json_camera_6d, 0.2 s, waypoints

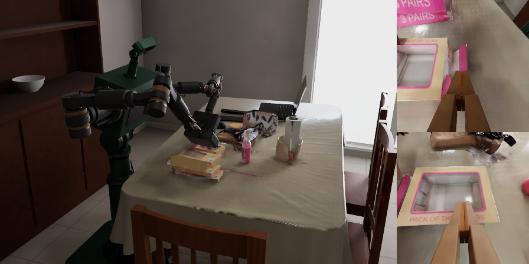R 54 72 2007, 37 45 81, 85 18 -49, 0. L -3 39 2108, -35 88 -33, -87 -17 47, 0. Camera 819, 0 -94 -34
{"right": {"position": [0.054, 0.072, 2.007], "rotation": [0.364, -0.875, 0.318, 0.853, 0.177, -0.492], "gripper": 0.000}, "left": {"position": [-0.003, 0.039, 2.108], "rotation": [-0.353, -0.451, -0.819, -0.868, -0.169, 0.467], "gripper": 0.000}}

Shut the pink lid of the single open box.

{"right": {"position": [0.054, 0.072, 2.007], "rotation": [0.365, -0.875, 0.319, 0.853, 0.177, -0.491], "gripper": 0.000}, "left": {"position": [-0.014, 0.042, 2.112], "rotation": [-0.352, -0.448, -0.822, -0.868, -0.171, 0.465], "gripper": 0.000}}
